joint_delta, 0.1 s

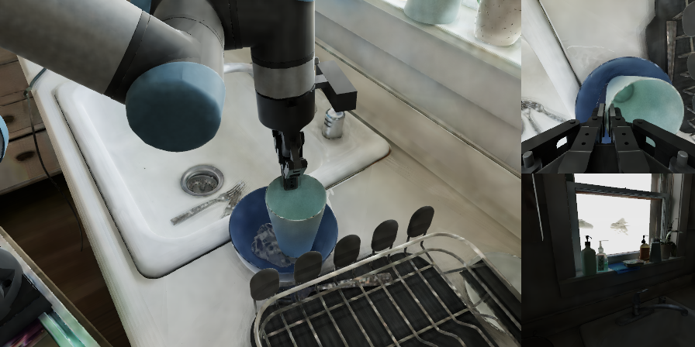R joints -227 -83 119 -131 -97 -6, 408 -286 131, -3 -14 -99, -66 -74 13, 4. Camera 78 -499 557, 53 43 -73, 63 -77 0

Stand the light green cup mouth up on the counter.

R508470426612498525497
